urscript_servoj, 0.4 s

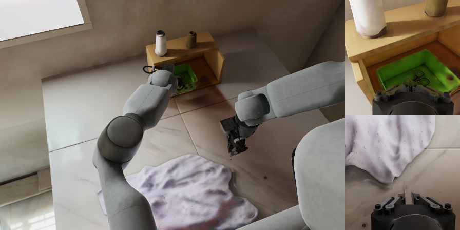R joints 72 61 -127 116 73 -32 -28, 377 -177 51, 0 1 -100, 100 0 0, 16. L joints 154 90 -89 -40 -114 21 -8, 789 -99 63, 65 -37 -67, -50 -87 0, 2. Camera 39 174 961, 52 -18 -83, -33 -94 0
servoj([1.2500, 1.0603, -2.2212, 2.0209, 1.2746, -0.5559, -0.4866]) # right
rq_move(209) # right
servoj([2.6918, 1.5740, -1.5596, -0.6989, -1.9977, 0.3733, -0.1318]) # left
rq_move(248) # left

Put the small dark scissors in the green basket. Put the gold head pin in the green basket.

servoj([1.2633, 1.0982, -2.2610, 2.0395, 1.3057, -0.5258, -0.4513]) # right
rq_move(212) # right
servoj([2.7098, 1.5906, -1.5560, -0.6610, -1.9909, 0.3723, -0.1183]) # left
rq_move(255) # left
